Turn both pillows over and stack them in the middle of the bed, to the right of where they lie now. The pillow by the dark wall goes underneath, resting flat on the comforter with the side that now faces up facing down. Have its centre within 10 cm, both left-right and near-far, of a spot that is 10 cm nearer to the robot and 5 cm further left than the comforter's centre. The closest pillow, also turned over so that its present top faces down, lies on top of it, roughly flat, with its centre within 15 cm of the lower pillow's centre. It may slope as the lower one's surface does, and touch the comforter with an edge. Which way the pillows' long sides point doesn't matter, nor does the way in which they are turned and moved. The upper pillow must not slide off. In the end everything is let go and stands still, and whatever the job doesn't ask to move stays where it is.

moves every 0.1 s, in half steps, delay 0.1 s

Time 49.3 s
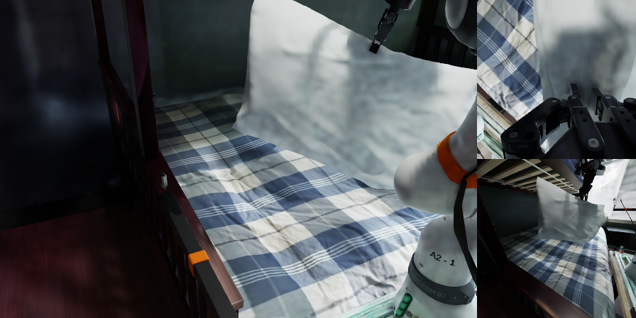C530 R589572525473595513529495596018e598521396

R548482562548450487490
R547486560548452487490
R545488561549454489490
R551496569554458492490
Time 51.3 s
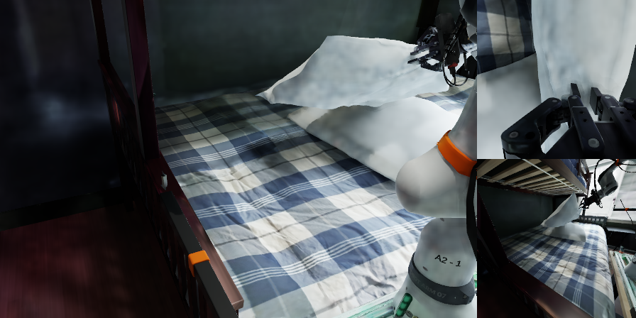C530 R630590561446549569486414550018e611522415

R577542585537494493490
R579552581536496491490
R580556578534498489490
R581568572533502491490
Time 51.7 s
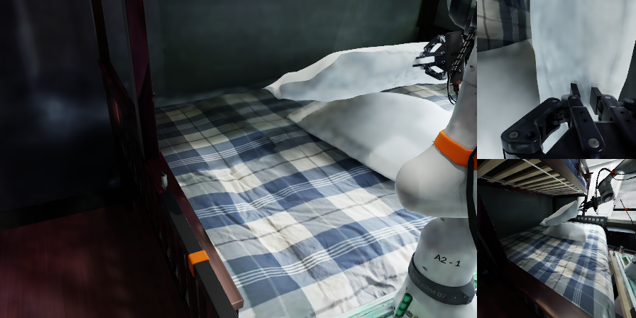C530 R638596569443535575487407533018e613526429

R578574569530504490490
R576580566530506490490
R559564553523506491490
R557566550523506491490
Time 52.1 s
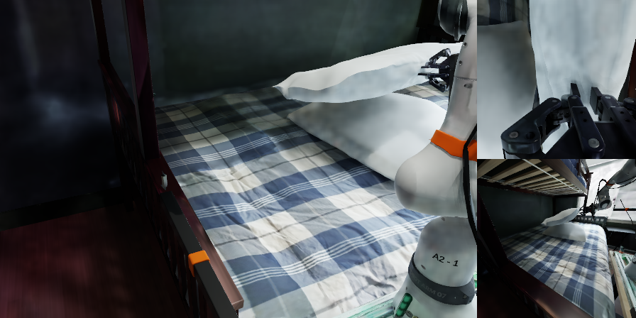C530 R647605576445523580487403520018e616531441

R556570548523506491490
R558576552526508491490
R550570545520506493490
R553578545520506493490
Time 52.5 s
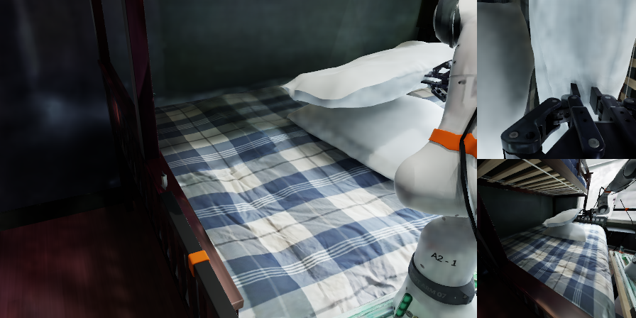C530 R653613581448514584487401509018e620538451

R552582546522506493490
R557586550525508494490
R545574541520506493490
R545582541520506493490
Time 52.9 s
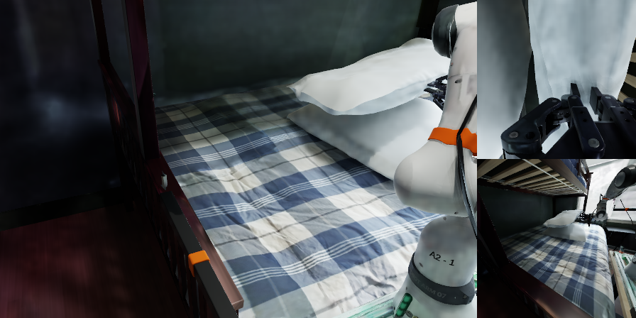C530 R660622585451505587488401498018e625546459

R544586542521506492490
R540580540520506493490
R536586536520506493490
R531586532517504493490
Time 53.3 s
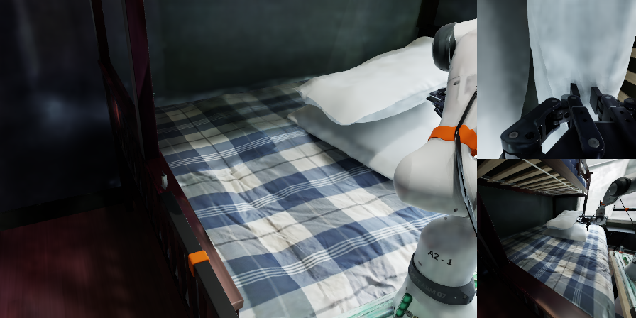C530 R665631589453497588487401489019e630556465

R522572526512502493490
R515568521511502492490
R510560517510502493490
R506556515510504493490
